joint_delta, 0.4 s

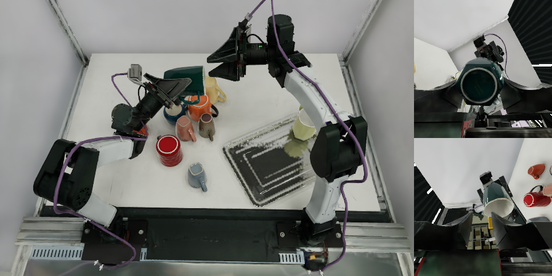R joints 18 107 100 -8 -68 76, 374 0 360, 6 99 -9, 0 -9 -100, 50. L joints -19 88 36 77 24 -81, 354 74 305, 65 -67 35, -48 -1 88, 80. Camera -182 -6 940, 49 3 -87, 2 -100 -2

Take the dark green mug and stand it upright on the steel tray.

R568538545457564483499 L500500501494500503458
